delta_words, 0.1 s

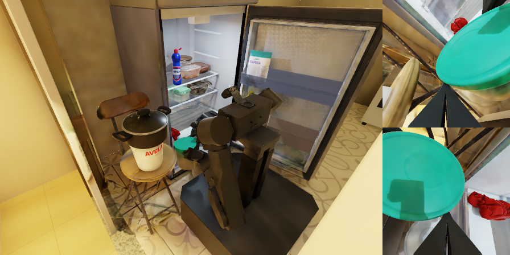R -5 805 1052, -63 67 -39, -70 -26 66, 0. L -43 787 878, -68 37 63, 66 68 32, 0. Camera 1224, 0 56 83, 100 0 0

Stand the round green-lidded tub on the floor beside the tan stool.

R left 13 down 14 near 39 tipnear 2 ccw 5 tipright 3 L right 1 down 21 near 1 tipaway 1 cw 2 tipright 3
